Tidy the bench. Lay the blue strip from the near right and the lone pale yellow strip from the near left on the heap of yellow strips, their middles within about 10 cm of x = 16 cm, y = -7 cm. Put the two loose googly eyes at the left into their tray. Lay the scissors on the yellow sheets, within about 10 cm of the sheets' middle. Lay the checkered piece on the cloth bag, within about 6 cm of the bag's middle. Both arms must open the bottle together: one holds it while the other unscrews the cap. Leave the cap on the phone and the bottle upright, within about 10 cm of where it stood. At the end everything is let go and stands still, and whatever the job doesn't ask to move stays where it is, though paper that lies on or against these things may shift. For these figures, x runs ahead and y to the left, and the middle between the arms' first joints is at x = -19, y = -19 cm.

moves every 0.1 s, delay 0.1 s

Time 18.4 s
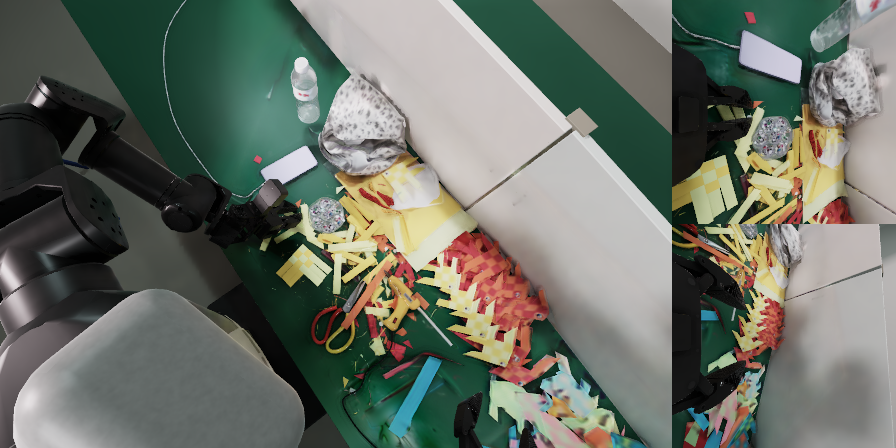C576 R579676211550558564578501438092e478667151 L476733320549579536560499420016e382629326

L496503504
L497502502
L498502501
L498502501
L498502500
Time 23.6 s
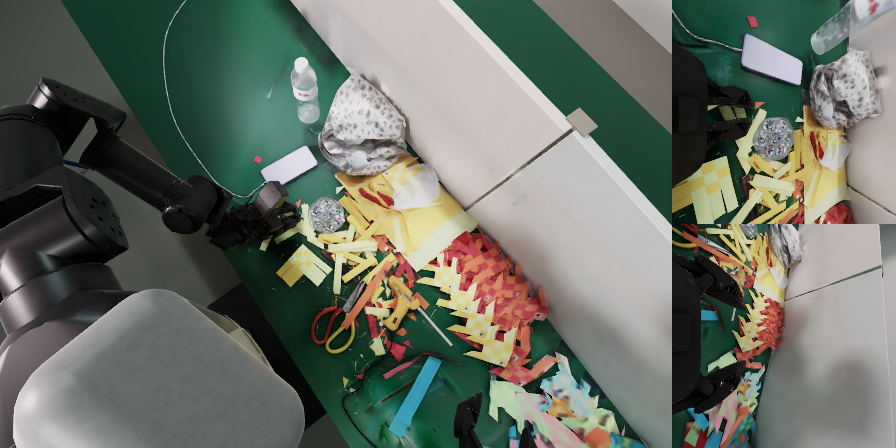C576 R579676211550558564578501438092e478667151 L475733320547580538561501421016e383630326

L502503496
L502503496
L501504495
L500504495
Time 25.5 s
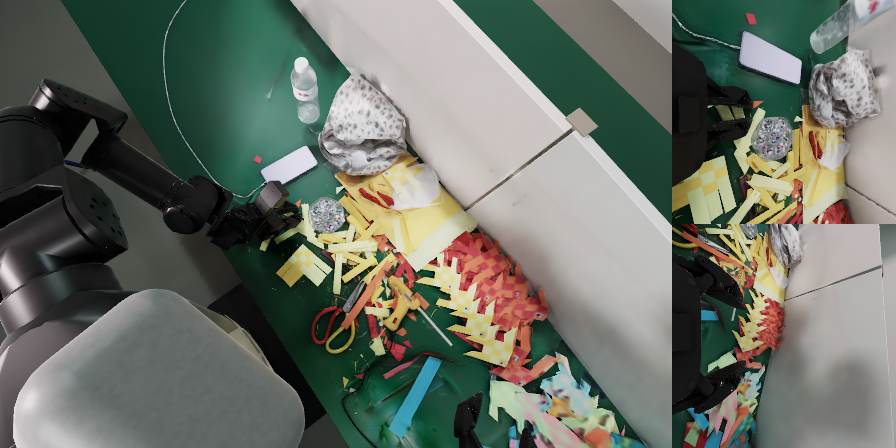C576 R579676211550558564578501438092e478667151 L475733320548579537561500421016e383630326

L500488498
L499488493
L498488491
L500492492
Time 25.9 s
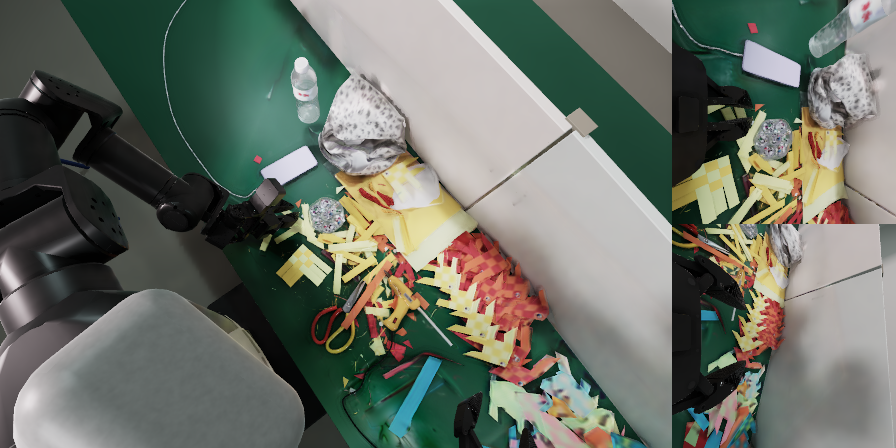C576 R579676211550558564578501438092e478667151 L474730319547580537561501421016e382627327

L501496495
L502498497
L502498497
L503498498
L503498498
L502498498
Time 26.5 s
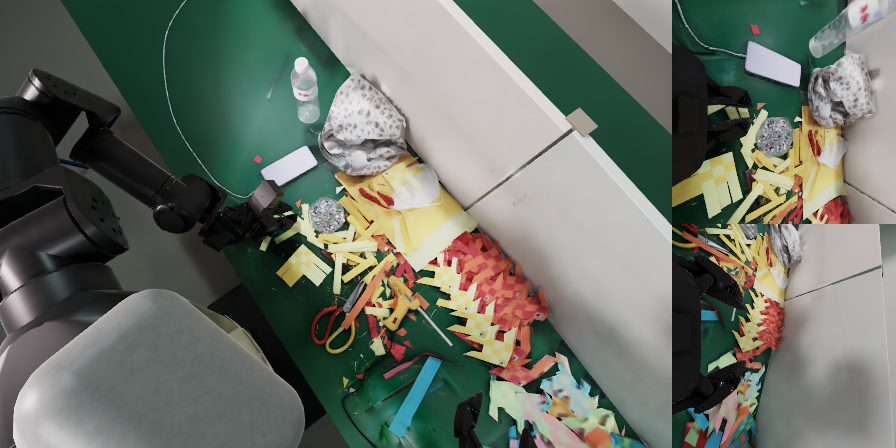C576 R579676211550558564578501438092e478667151 L473729318547580537561501421016e381626327

L502498499
hold
hold
hold
L501501500498502504484
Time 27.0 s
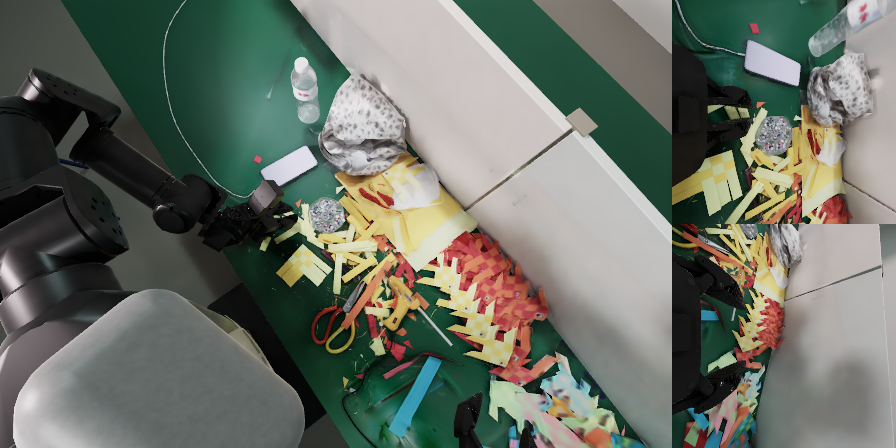C576 R579676211550558564578501438092e478667151 L474729318548580537561500421016e382625328

L501502501496505508484
L506499505495508511491
L507499506494509513500
L510497509494509512500
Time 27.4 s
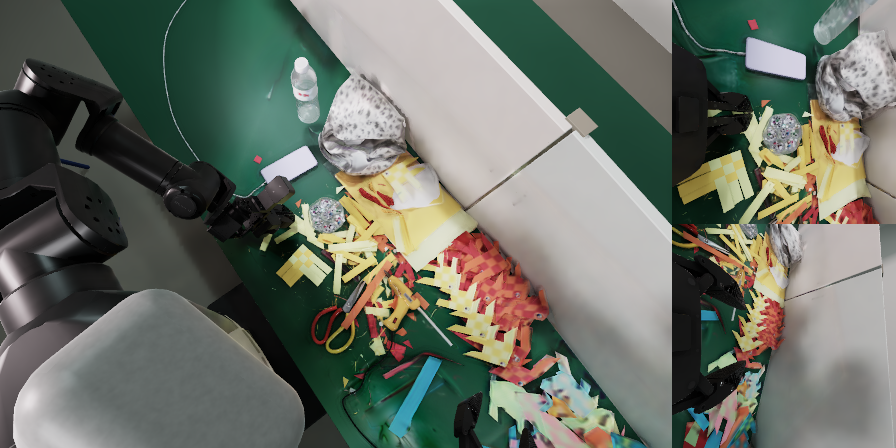C576 R579676211550558564578501438092e478667151 L472731316538589526553502415000e384624330

L509498508494509513500
L509499508494509513500
L511499508494509513500
L510500508494509513500
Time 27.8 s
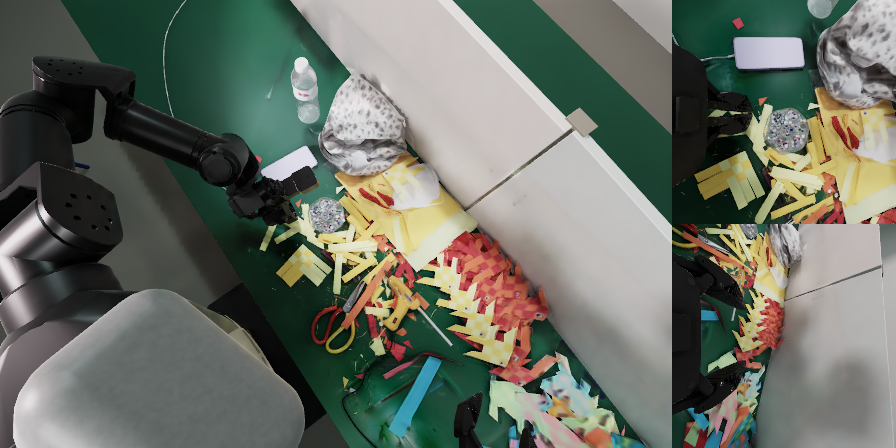C576 R579676211550558564578501438092e478667151 L473731317520597511540502408000e393627333

L510500507494509513500
L507503506495507511500
L507505505496505509500
L503507503498503506500
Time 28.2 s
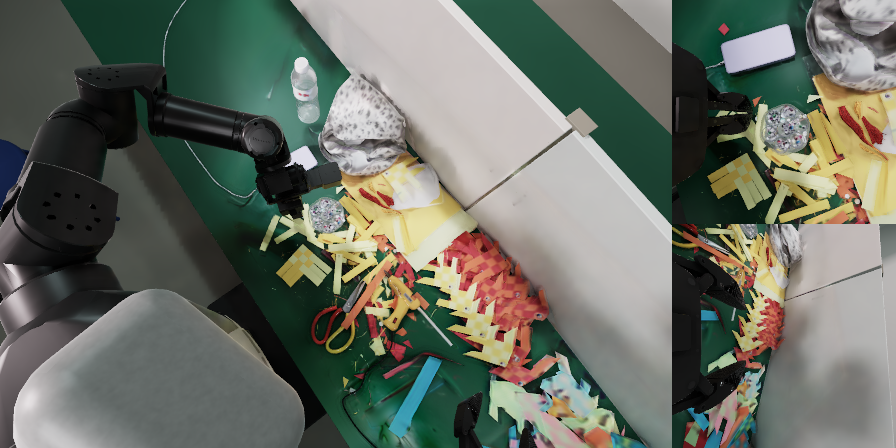C576 R579676211550558564578501438092e478667151 L475732319503600501528500404000e406633334

L504508502
L500506500
L500503499
L502502500
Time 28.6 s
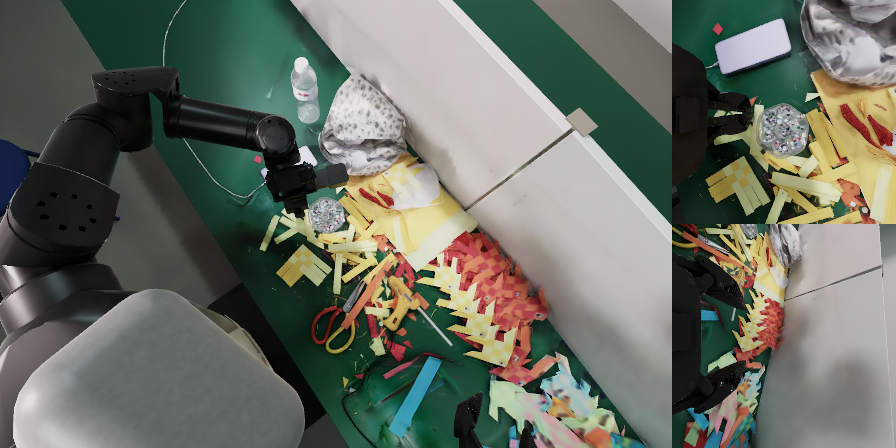C576 R579676211550558564578501438092e478667151 L476734320500600500526500404000e411635333

L503502500
L504502500
L505502500
L505502501
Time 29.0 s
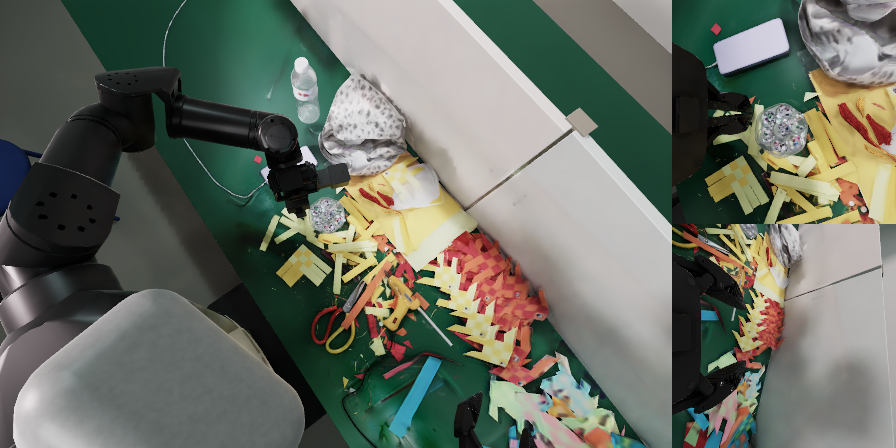C576 R579676211550558564578501438092e478667151 L477734320500600500526500403000e412635333

L506502501
L506502501
L505502501
L503499500
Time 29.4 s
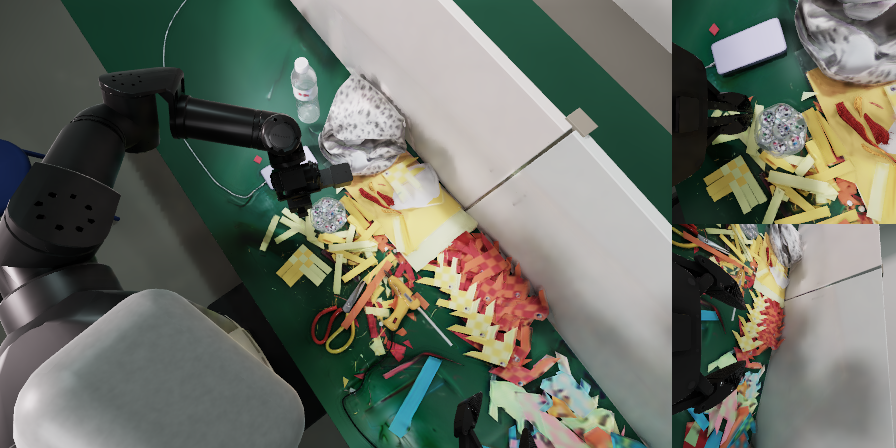C576 R579676211550558564578501438092e478667151 L478734320499600500526500403000e413635333

L501496500
L500493499501498496516
L499492499503497493516
L497496497505496489513
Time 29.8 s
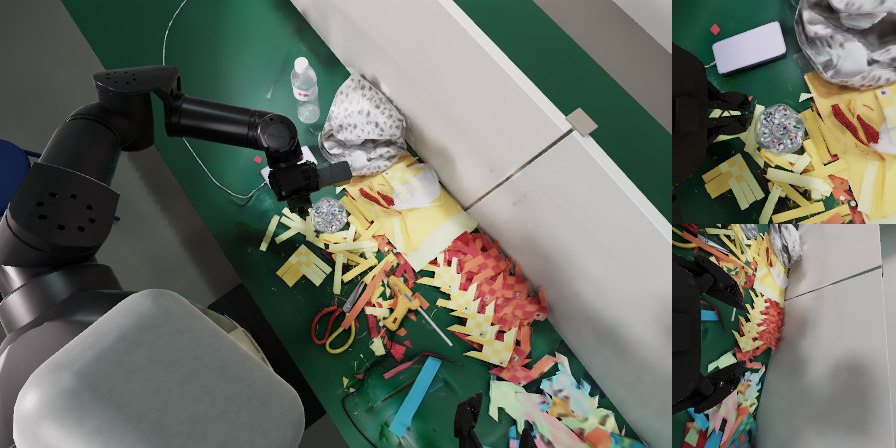C576 R579676211550558564578501438092e478667151 L479732320503600502528500404006e410634333

L497499495505496485505
L494499493505496485500
L494499493506495486500e463489493
L494500492505495485500e467490492
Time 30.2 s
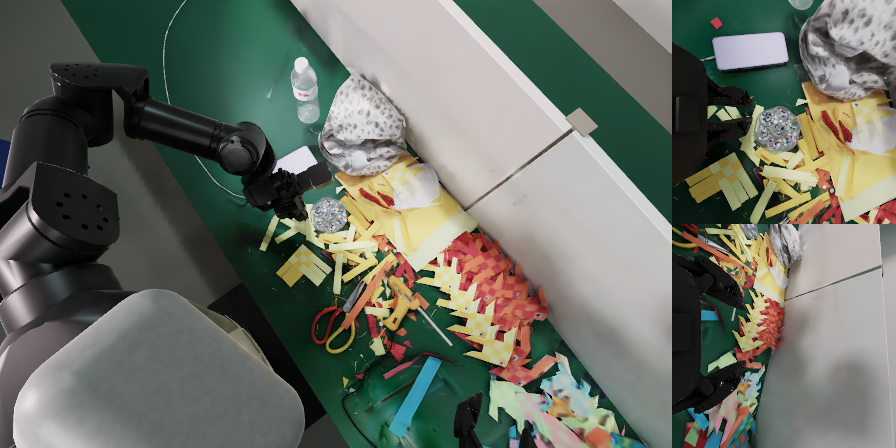C576 R579676211550558564578501438092e478667151 L480731320525596512535502406015e396629333

L494501491505495485500
L493503493505495486500
L493505491505495486500
L492507493504496489500
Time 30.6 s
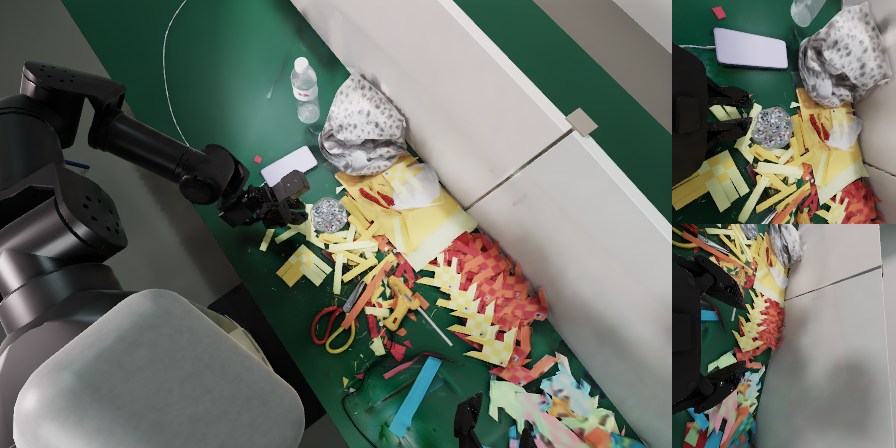C576 R579676211550558564578501438092e478667151 L481730319546586523543501410015e385626329

L492509493502497492500
L495506498501498496500
L495505497
hold
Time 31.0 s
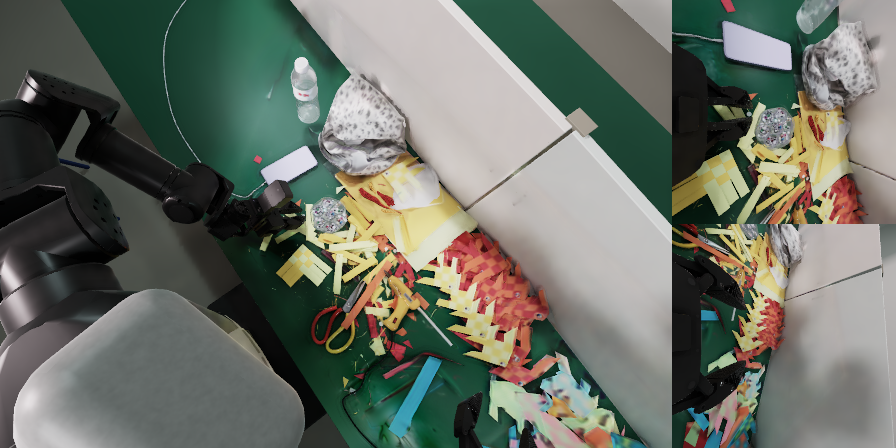C576 R579676211550558564578501438092e478667151 L479732317554580528546500411015e382627327

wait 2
L499503500
L500505500
L500505499
L499505499
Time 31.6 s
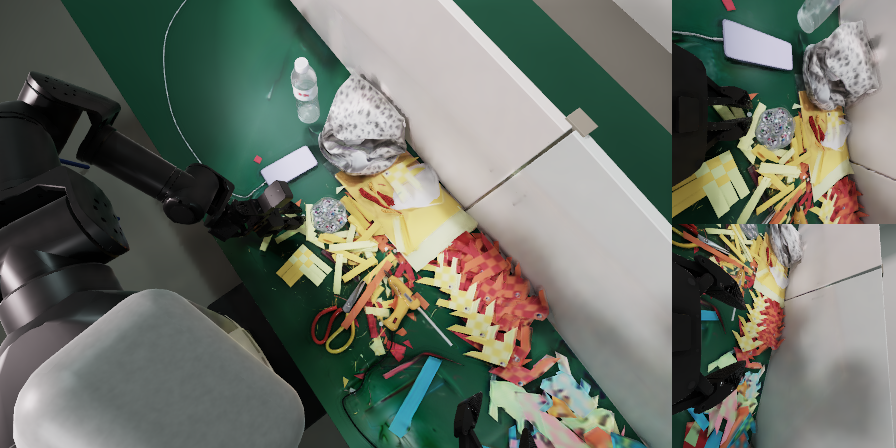C576 R579676211550558564578501438092e478667151 L479733317554580528546500411015e382627327

L499505500
L499505500
L498505499
L498505499
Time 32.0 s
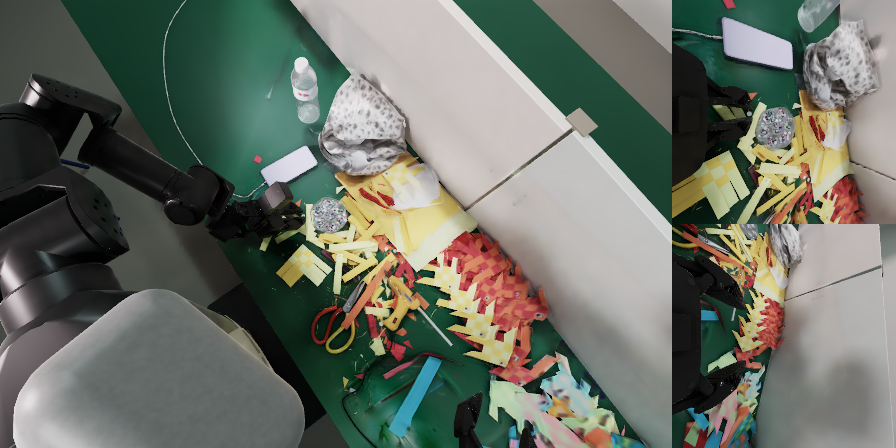C576 R579676211550558564578501438092e478667151 L479733317554579528546500411015e382628326

L498505500
L498504500
L498504500
L498504499
L498504499
L498504500
L498504500
L498504499
L498504499
L498504500
L498504500
L498504499
L498504499
L497504499
L497504499500500501485
L497504499500500501485
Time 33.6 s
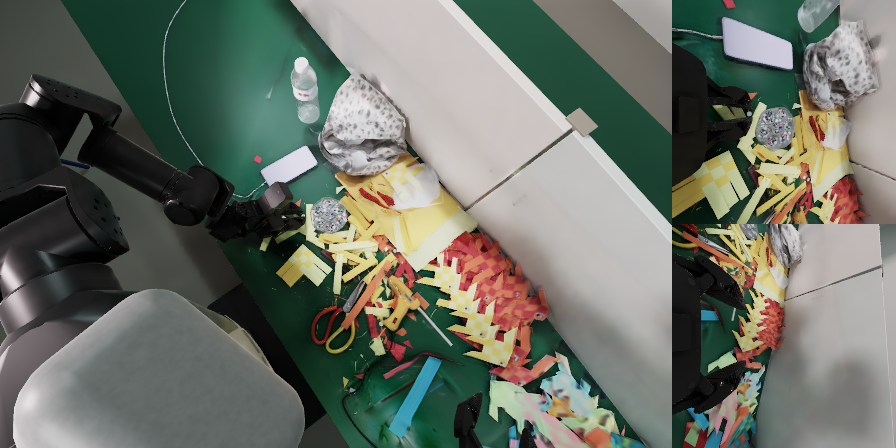C576 R579676211550558564578501438092e478667151 L479733317554579528546499411012e382628326

L496504501500500501491
L496504502500500501493
L496504502500500502493
L496504502500500502493
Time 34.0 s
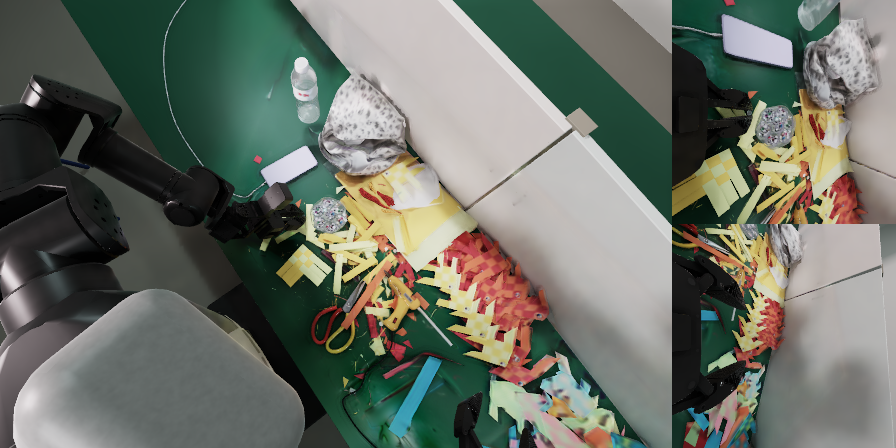C576 R579676211550558564578501438092e478667151 L480733317555579527546499411008e382628326

L496504502
L495504502
L495504502
L496504502
L496504502
L496504502
L495504502
L495504502
L496504502
L496504502
L496504502
L496504502
L495504502
L496502501
L496500501
L497495501500499503493
